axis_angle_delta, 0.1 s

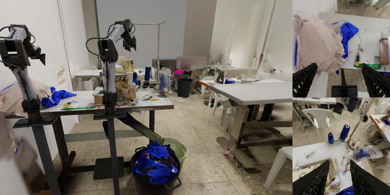R 339 -433 415, 64 -37 -67, -37 -91 15, 45. L 279 259 329, 51 -2 -86, -1 -100 1, 94. Camera -947 -256 466, 92 -21 -34, -22 -98 0

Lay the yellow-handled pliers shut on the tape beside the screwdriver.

right position: -3.4 -4.2 -5.2; rotation: 0.63 0.05 -0.77 23.8; gripper: 4.6
left position: 0.0 0.0 0.0
